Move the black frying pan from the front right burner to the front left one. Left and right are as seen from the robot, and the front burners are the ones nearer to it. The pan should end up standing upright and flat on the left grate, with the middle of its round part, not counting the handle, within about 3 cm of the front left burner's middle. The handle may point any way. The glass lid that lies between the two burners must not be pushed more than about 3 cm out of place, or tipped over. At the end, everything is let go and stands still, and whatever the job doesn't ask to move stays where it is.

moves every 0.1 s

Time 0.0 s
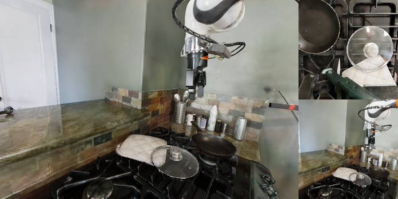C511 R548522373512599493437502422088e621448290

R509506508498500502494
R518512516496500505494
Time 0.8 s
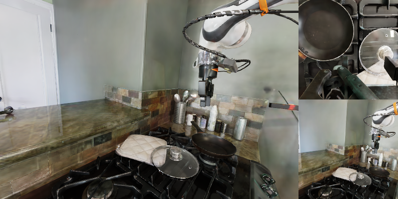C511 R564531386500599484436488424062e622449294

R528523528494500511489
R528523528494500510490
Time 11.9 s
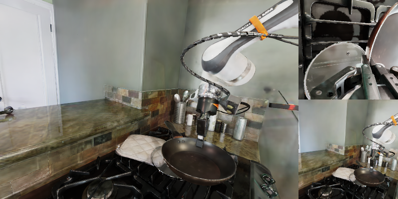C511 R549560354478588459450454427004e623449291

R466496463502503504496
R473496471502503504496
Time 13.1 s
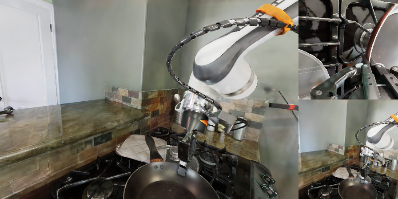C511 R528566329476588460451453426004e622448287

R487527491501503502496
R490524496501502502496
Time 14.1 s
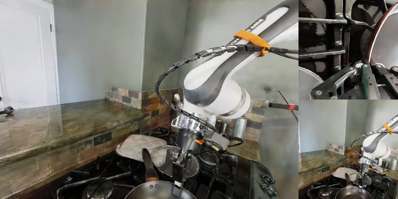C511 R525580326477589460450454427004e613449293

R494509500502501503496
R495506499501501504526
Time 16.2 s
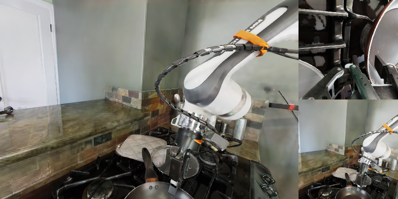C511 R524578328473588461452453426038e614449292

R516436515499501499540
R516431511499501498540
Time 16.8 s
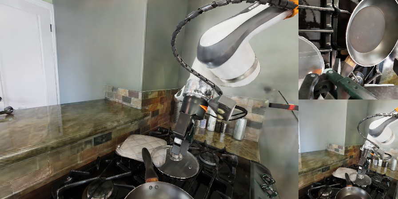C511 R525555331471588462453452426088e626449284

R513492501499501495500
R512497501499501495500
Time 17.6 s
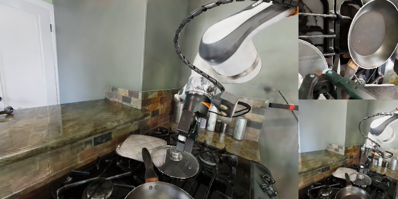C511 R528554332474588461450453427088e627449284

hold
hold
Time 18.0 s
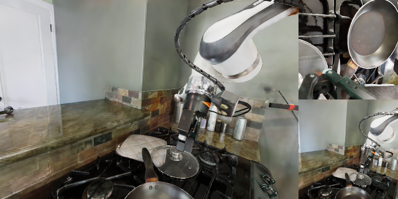C511 R528554332474588461450453427088e627449284

hold
hold
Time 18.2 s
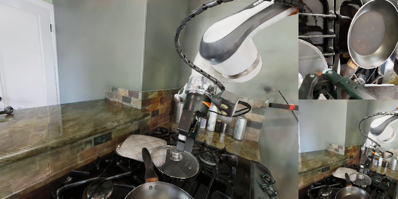C511 R528554332474588461450453427088e627449284

hold
hold
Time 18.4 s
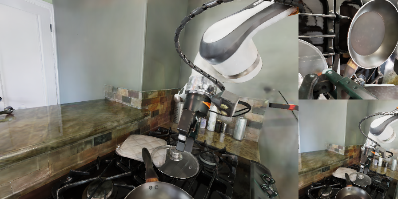C511 R528554332474588461450453427088e627449284

hold
hold
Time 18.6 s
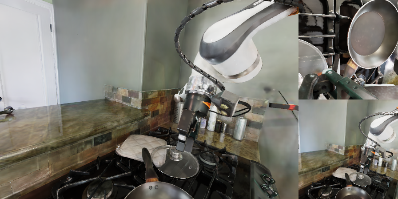C511 R528554332474588461450453427088e627449284

hold
hold
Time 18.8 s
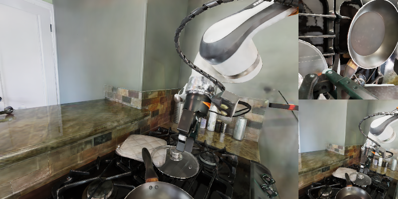C511 R528554332474588461450453427088e627449284

done
